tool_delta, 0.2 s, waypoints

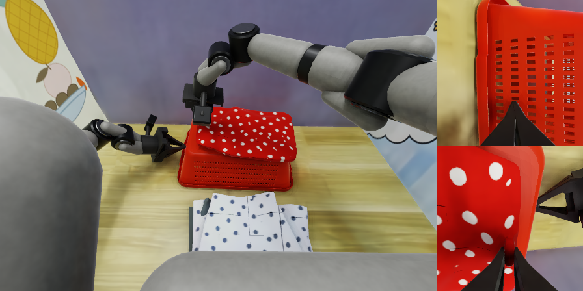R -51 388 489, -15 99 7, -99 -15 -1, 9. L -118 503 491, 82 43 38, 48 -88 -3, 0. Base. Camera 548, 0 71 70, 100 0 0

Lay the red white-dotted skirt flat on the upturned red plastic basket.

R502510507500500499491 L500500500 B500500500
